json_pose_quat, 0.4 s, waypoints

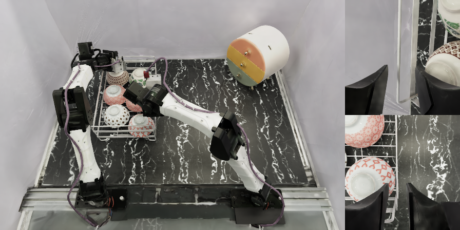R 322 95 154, 64 0 -77, 2 -100 2, 28. L 622 293 151, 64 -63 -44, -58 -2 -81, 41. Camera -194 8 960, 52 2 -85, 0 -100 -2
{"right": {"position": [0.322, 0.095, 0.154], "rotation": [0.005, 0.941, 0.014, 0.337], "gripper": 0.028}, "left": {"position": [0.622, 0.293, 0.151], "rotation": [0.091, -0.488, 0.694, -0.521], "gripper": 0.041}}

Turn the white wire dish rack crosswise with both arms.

{"right": {"position": [0.329, 0.100, 0.104], "rotation": [0.004, 0.942, 0.014, 0.335]}, "left": {"position": [0.650, 0.265, 0.139], "rotation": [0.086, -0.482, 0.696, -0.525], "gripper": 0.040}}
